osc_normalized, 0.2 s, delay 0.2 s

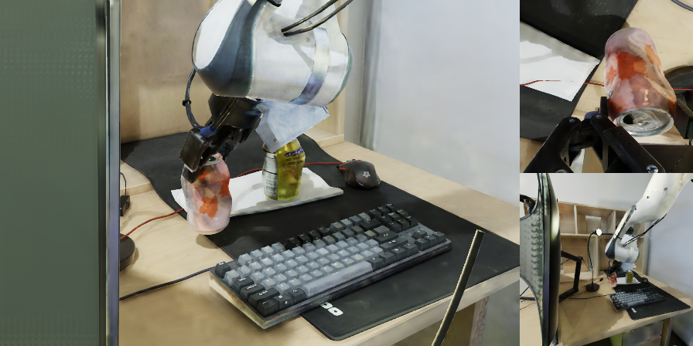R 629 247 136, 47 19 -86, -45 89 -5, 65. Camera -197 609 484, 81 -45 -37, -48 -87 0

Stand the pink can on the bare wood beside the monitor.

[-0.003, -0.001, -0.006, 0.004, -0.006, -0.005, -0.47]
